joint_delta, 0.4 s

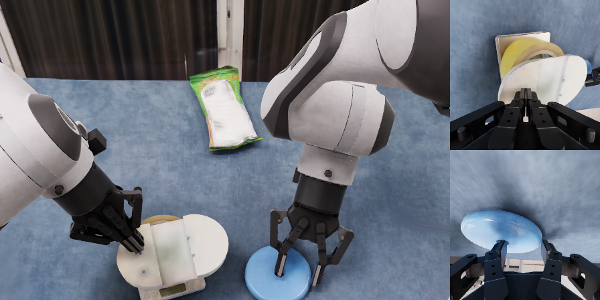R joints 0 25 7 -134 19 116 -40, 317 -138 25, -66 25 -71, -26 -96 -10, 46. L joints 2 -7 -11 -160 -50 138 -25, 326 120 102, -14 -48 -87, 25 -86 44, 1. Camera -136 -17 835, 66 0 -75, 0 -100 0

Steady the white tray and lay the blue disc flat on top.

R497437502486499455517460 L500511501494495511524499
